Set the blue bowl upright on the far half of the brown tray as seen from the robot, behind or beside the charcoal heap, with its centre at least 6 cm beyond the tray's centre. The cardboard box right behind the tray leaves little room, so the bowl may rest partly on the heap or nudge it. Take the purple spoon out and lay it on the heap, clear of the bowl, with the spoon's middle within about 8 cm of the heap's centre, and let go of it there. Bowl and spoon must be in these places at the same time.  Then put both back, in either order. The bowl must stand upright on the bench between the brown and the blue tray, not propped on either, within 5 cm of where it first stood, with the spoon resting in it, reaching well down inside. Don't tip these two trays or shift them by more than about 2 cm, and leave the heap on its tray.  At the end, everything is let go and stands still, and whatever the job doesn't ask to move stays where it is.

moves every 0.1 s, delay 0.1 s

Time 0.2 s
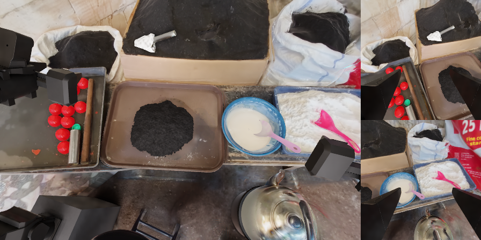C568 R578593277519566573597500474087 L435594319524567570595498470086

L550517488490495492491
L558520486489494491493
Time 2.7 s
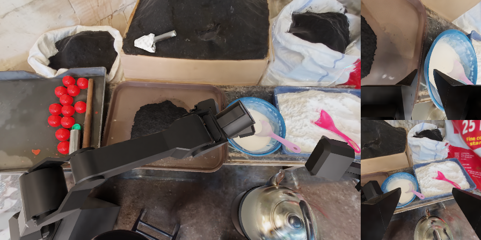C568 R578593277519566573597501474087 L533646304539582542588454509029

L507512508500500500485
L503503503500500499492
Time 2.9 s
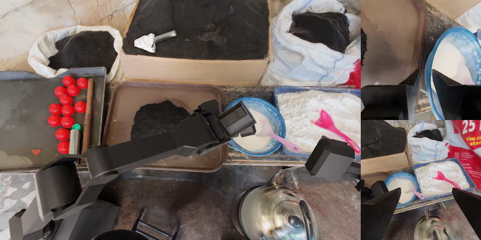C568 R578593277519566573597501474087 L534649306538582542588454509020

L501498500500500499490
hold
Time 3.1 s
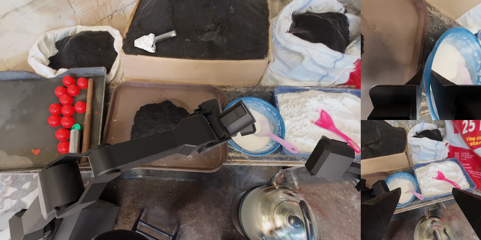C568 R578593277519566573597501474087 L534649306539582542588454509010

L500499500500500500490
L500499500500500500493
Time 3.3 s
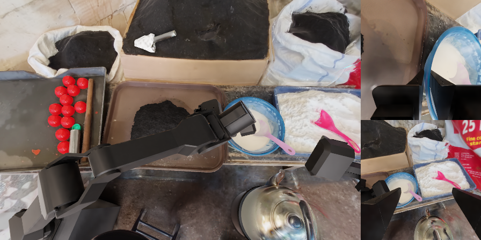C568 R578593277519566573597501474087 L534650306539582542588454509006

L500499500500500500495
L500500500500500500495
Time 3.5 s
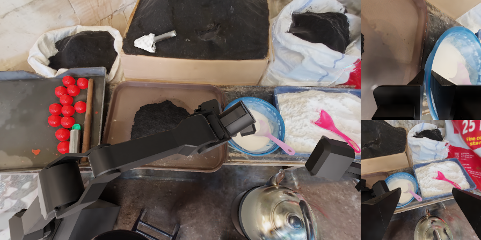C568 R578593277519566573597501474087 L534650306539582542588454509005

L500493501500500499495
L499488500
L499479500
